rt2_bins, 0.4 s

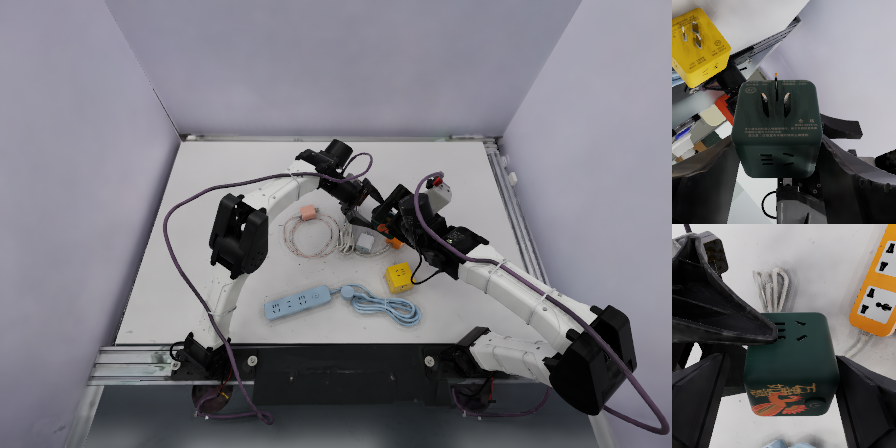R 312 -125 174, 81 12 -57, -27 -79 -56, 74. L 326 -103 159, -27 -80 -54, 54 -59 60, 58. Camera -112 12 853, 52 0 -86, -1 -100 0

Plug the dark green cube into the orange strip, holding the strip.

0 128 128 128 128 128 128 69 129 128 128 128 128 128 207
